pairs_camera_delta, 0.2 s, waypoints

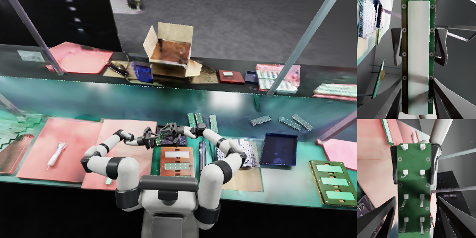R -96 91 1153, -98 14 17, -21 -76 -61, 60. L -115 119 1131, 97 -15 -17, -22 -77 -60, 43. Camera 1235, 3 -56 -83

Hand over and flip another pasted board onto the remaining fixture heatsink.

R: position x=+0 y=+1 z=+1 rotation rx=+0.3 ry=+0.3 rz=-0.4 grip=+1 | L: position x=+0 y=+0 z=+0 grip=-11
